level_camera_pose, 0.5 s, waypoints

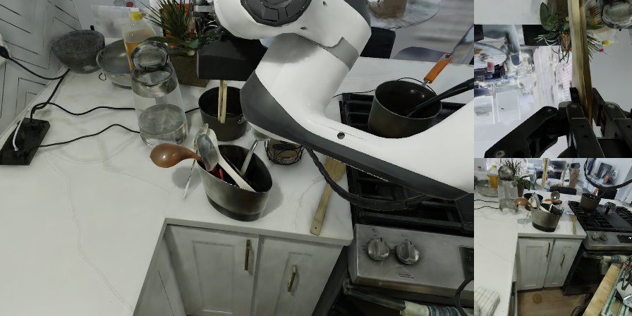R -18 283 625, -15 48 87, -99 -13 -10, 12. Camera 791, 0 73 69, 100 0 0
R496571406485548587401487490012

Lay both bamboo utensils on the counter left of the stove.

R477575404484547587410457507000
